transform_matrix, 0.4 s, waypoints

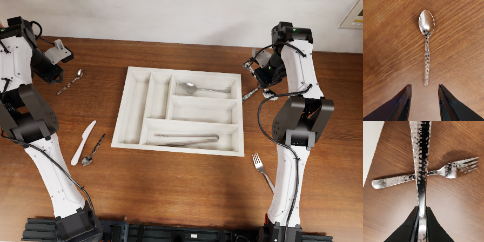R 514 -272 76, 6 0 -100, 49 -87 3, 9. L 491 473 85, 22 3 -97, -57 -81 -15, 34. Camera -6 7 794, 45 1 -90, 6 -100 2
right matrix: 0.871 0.487 0.063 0.514 0.488 -0.873 0.000 -0.272 0.055 0.031 -0.998 0.076; gripper: 0.009
left matrix: 0.793 -0.566 0.224 0.491 -0.586 -0.810 0.026 0.473 0.167 -0.152 -0.974 0.085; gripper: 0.034

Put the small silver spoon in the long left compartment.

right matrix: 0.872 0.487 0.053 0.513 0.488 -0.873 0.000 -0.272 0.046 0.025 -0.999 0.073; gripper: 0.000
left matrix: 0.808 -0.556 0.197 0.488 -0.569 -0.822 0.013 0.474 0.155 -0.123 -0.980 0.071; gripper: 0.033
